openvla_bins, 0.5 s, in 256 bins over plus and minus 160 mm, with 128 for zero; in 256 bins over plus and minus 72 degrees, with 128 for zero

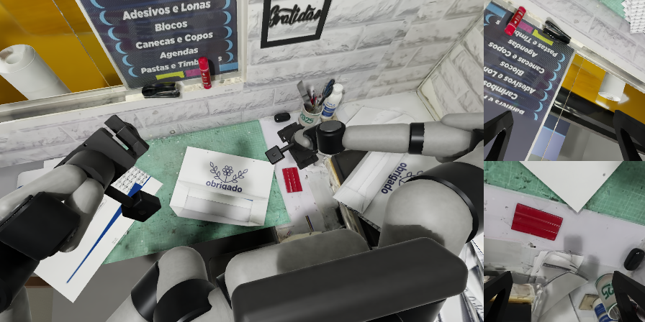R 165 -28 834, -6 30 95, -48 -84 24, 89. L -221 -26 438, -16 -40 90, -77 62 14, 89. Camera 953, 0 -43 -90

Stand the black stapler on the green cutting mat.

112 150 183 135 107 79 253 128 128 128 128 128 128 252
